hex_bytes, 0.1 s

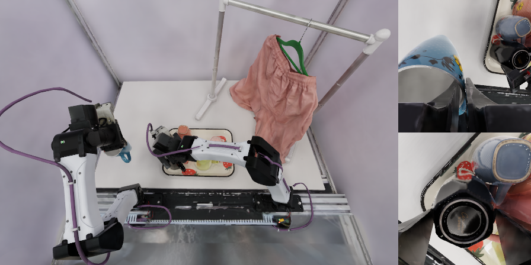R -142 762 308, -40 81 42, 72 0 69, 78. L -305 595 295, 2 83 56, 98 -13 16, 6. Camera 856, -2 87 49, 100 3 0

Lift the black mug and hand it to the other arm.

8037FD8028008008008C4800800800800800800FFF
